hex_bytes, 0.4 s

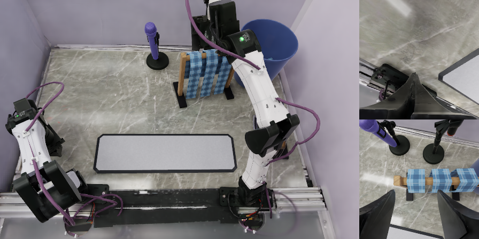R 113 613 657, -22 51 83, 97 1 25, 66. L -390 888 346, -11 99 11, 72 0 69, 0. Camera 980, 5 87 49, 100 -6 0

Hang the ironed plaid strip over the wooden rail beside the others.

7057FC5D97F57F18013EF800800800800800800FFF
